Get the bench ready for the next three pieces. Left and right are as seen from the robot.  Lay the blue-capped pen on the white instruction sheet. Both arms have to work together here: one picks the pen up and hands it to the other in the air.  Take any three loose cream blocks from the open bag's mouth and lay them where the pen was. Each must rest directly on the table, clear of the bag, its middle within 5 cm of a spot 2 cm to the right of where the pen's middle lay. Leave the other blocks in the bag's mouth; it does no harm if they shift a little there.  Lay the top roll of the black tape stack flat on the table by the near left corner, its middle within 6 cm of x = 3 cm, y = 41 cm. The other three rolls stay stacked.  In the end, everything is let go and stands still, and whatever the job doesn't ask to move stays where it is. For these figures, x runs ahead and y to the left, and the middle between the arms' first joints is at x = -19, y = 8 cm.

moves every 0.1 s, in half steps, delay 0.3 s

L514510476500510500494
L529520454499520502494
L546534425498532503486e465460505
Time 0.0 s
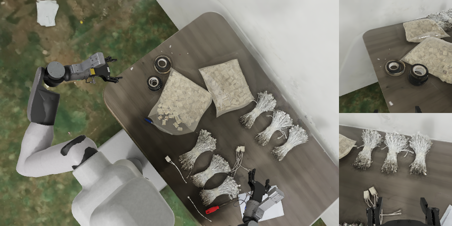C582 R633771200549558565579502439070e533764129 L477772314577559523527502404071e404741220

L557540406500540504489e454450515
L558550392499546506483
L559548393497546505489
L561544394497544505484e473470551
L563542395498544503489e474468566
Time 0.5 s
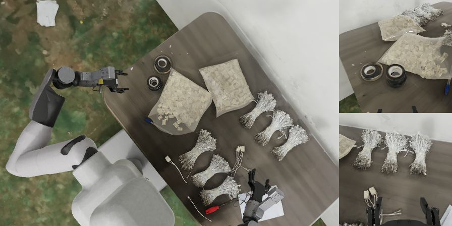C582 R633771200549558565579502439070e533764129 L488779296579561501500503400052e399736223

L559546391500546504483
L558546392500546504488
L552534414499538502487e506502573
L543524435499530502493e508500570
L520516465499516502500
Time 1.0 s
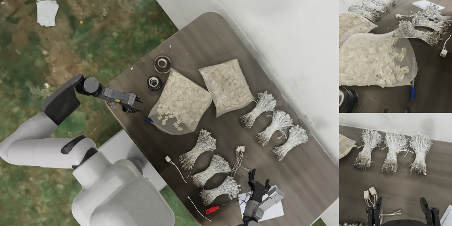C582 R633771200549558565579502439070e533764129 L503791270571564471462501408028e396732235

L507504488
hold
hold
hold
L512514491
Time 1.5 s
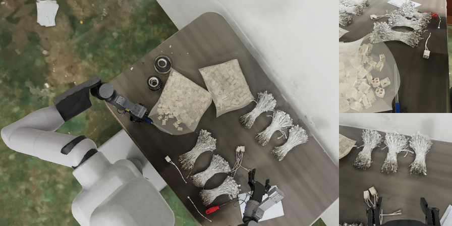C582 R633771200549558565579502439070e533764129 L508794261566564462450500413021e397733244

L524528482
L528534479
L526536483
L518528489
L511520493
L505510499500498500478
L501504498500498500479
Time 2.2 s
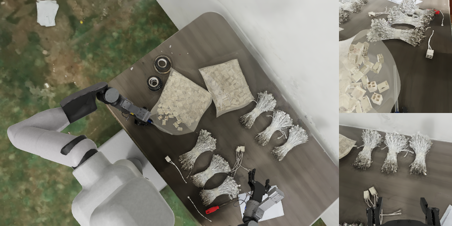C582 R633771200549558565579502439070e533764129 L514801257566564462450500413021e400737245

L498502499500500500488
L498502499500500500490
L498502499499500502490
L498502499499500502490
R487494511497492494500 L488498477500506500490
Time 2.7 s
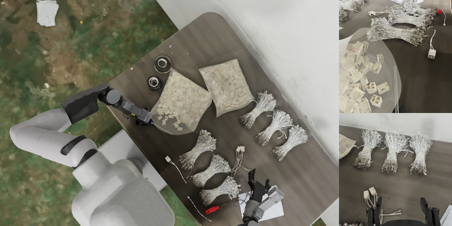C582 R633771200549558565579502439070e533763129 L515802257567564462451500413010e400737244

R474486522494482487500 L477496452500512500490
R451478536489468480492 L481478438498520499490
R437472545485460475492 L490458434498524499490
R428470553483454469488 L528424447496528495490
R423466557482450467492 L561402459493528492490
R420466558481448466489 L603404479497524489490
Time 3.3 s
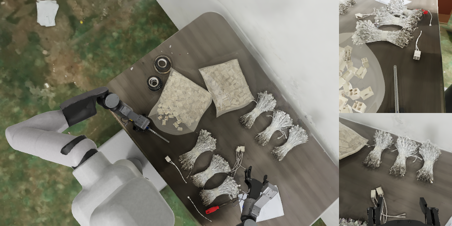C582 R625766207543556571589487456064e534761123 L511798247562564454441500419010e401737247

R420464558482448464492 L622420481497518489490e599550601
R420466558482448464489 L635432490495516488490e618550599
R420468558482446464492 L633448501496514491490
R422480552482446464489 L640458518496510491490
R422494543482446464493 L640464530496508491490
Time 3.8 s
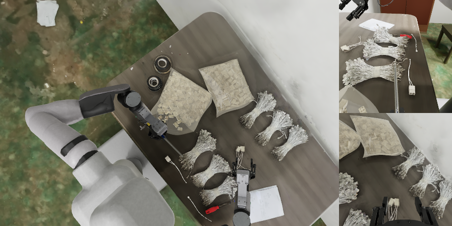C582 R605758221526557578590456502048e543755114 L534779239555557439427498432010e417744262

R426510531482450467491e561452478 L636474544497506494490e639500560
R434520522484454468494e556452479 L630480550496506495490e631482557
R449522512486466476494 L603490550
R463516508491476483500 L581488535499502497490
R481508505496486491500 L543492518
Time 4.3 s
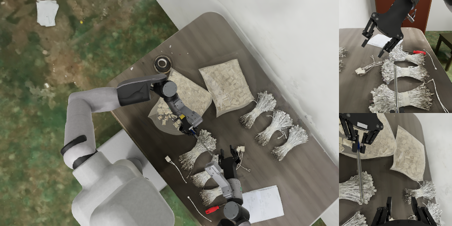C582 R586758231509564576562436546033e557747110 L566773246553551433422499437010e447751275

R495502501e510488494 L517494507e513486514
Re507490495 Le499488513
hold
hold
hold
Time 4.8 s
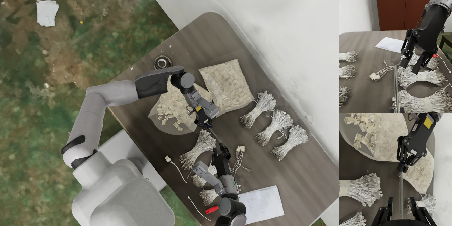C582 R581760232506566575551434555031e561743110 L576772250553550432421500438010e461748279

hold
R501520522499502502500
R504538544
R502544557501502503492
R503542555502502504492
R499532541501500503492
R500522528
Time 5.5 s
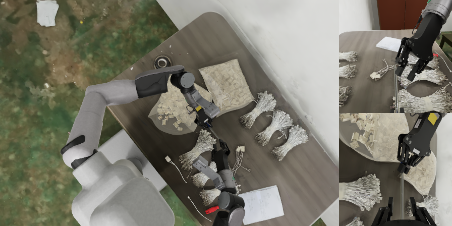C582 R583766239506567574552435555028e562745114 L576771251553550432421500438010e461747280

R501508514501500498477
R501502505501500498479
R499498502500500500489
R499498502500500500495
R499498502502500501495
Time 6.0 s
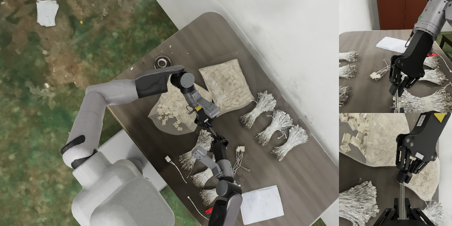C582 R583771245506567574553435554005e562749120 L576771251553550432421500438010e461747280

R499498502502500501495
L501500498500500500514
L501500498500500500512
L492488509500500500511
L485474519e481470533
R514498476 L468466535502500501500e465458544
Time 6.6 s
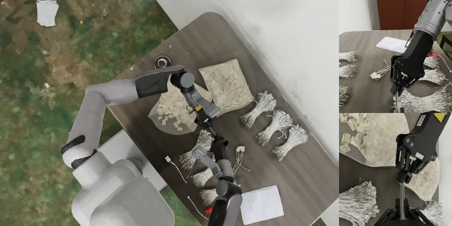C582 R583771245506566574554435554005e562748119 L576772251553550432421500438020e459746281

R530498453 L454472547507500504500
R557502417498510503495 L438482552510498506500
R571504398499518509495 L428490556512496507500
R583510384501536519495 L421498556513496510500e426444531
R587518382502552529495 L421498556512496511500e429436531
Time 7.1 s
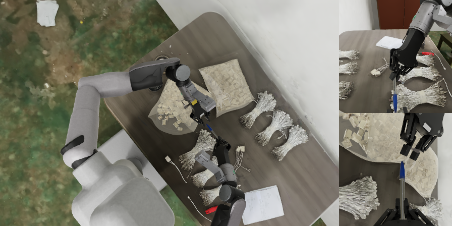C582 R588770237506566575556435552005e560746113 L567765259552553434422500438022e452739288

R585522381503560534495 L419502560515498511500
R584524380504560537495 L421500556513498510500
R584522380504562537495 L423502557513498510505
R585520381504564537495 L425504558513498510505
R583518384507562536495 L426506559514496512509e449432508
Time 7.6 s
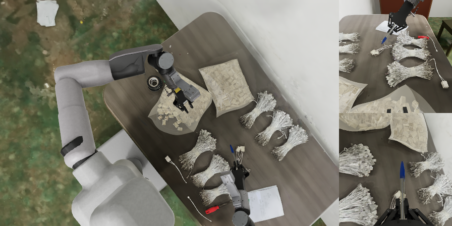C582 R609772209521566572586452519005e549742099 L548765273549564441423500436022e436726293

R585516385507562536495 L428510560514496512507e455430506
R584520387506560534495 L429514563515498513513
R584520391507558532495 L432516562515498513510
R573544406508550526495 L435520564515496513517
R564564417508544518495 L436524562515496513512
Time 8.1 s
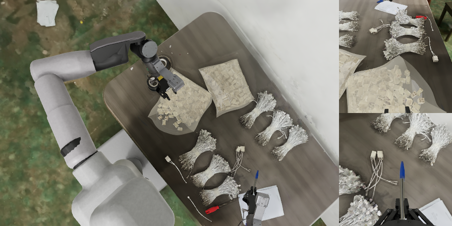C582 R631776180536572559592482466005e541746099 L530767288543575450425500434035e424712294

R544582440506534513495 L439526562514498515519
R532582456505526507495 L440526560513498514513
R521572473503518506495 L455520550510496510515
R514560480501514505495 L464516539508496509508
R508540491502506501495 L480510518504500505505
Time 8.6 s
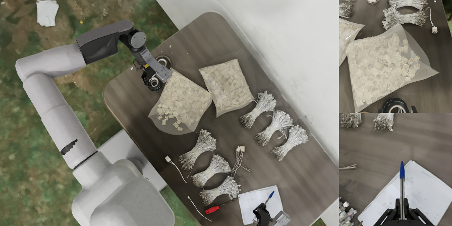C582 R645792161544575549576498435005e540750105 L515773304535585462426500433061e419705293

R501530498 L491504504
R500516500500500500517
R500506500499500502517
R500500500499500502514
hold
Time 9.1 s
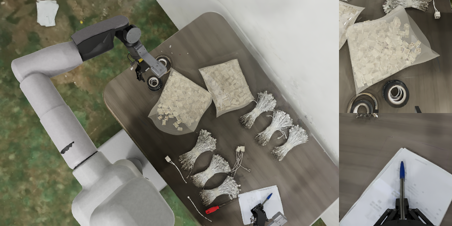C582 R647801159546575548572500431007e539754108 L510774309532588466427500432069e418703293

hold
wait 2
R494476494 L507526492
R490448490 L513552485
R484416479 L519560472
R475404472 L522554471
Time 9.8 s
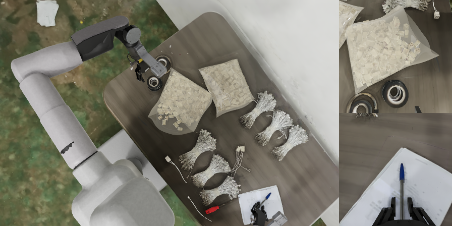C582 R646800159544576547572501431021e538753107 L510776309533588466427501432069e418704293

R474414469 L520534474
R475428472 L519518476
R486460485 L511506488500500500460
R496484495 L505502496500500500460
L502498501500500500460
